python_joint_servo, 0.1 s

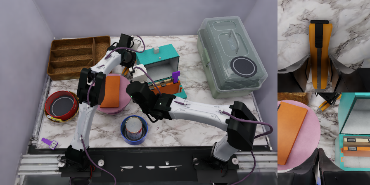R joints 64 94 71 -10 40 22, 286 55 193, 85 29 -43, 33 -95 1, 0. L joints -21 142 120 -33 5 6, 547 92 21, 50 -27 -82, -48 -88 0, 32. Camera -156 38 956, 48 0 -88, -1 -100 -1
right.servo_j([1.112, 1.639, 1.237, -0.175, 0.699, 0.383])
right.gripper.move(0.000)
left.servo_j([-0.360, 2.486, 2.100, -0.579, 0.084, 0.103])
left.gripper.move(0.032)

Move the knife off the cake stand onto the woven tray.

left.servo_j([-0.359, 2.486, 2.103, -0.578, 0.079, 0.097])
left.gripper.move(0.054)
